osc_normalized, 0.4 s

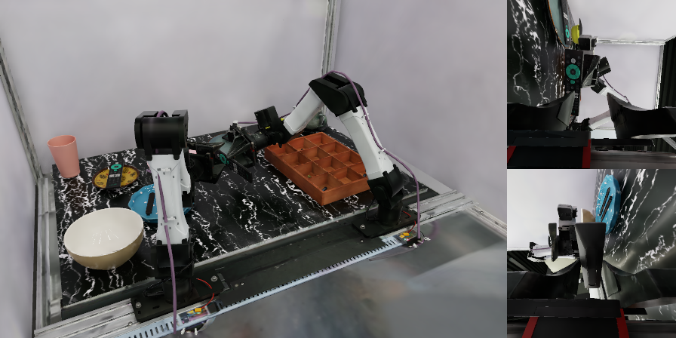R 362 17 105, -6 99 -16, 15 -15 -98, 44. L 334 69 151, 71 -70 -2, 2 0 100, 67. Camera -633 421 705, 78 -37 -51, -44 -90 0

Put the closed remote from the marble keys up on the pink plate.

[0.066, 0.000, 0.109, 0.137, 0.195, -0.245, 0.33, 0.003, -0.002, 0.000, 0.000, -0.003, -0.005, -0.60]
